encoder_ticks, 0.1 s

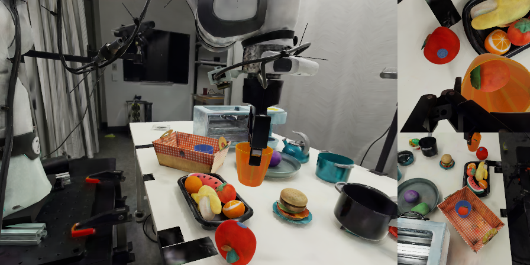R joints -1 8 -16 -136 4 144 11, 480 -155 188, -1 0 -100, 53 85 0, 78. Camera 216 -486 349, 36 89 -27, 93 -36 5
2032,2138,1863,502,2095,3682,2176,78

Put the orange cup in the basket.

2057,2115,1880,471,2081,3695,2228,37
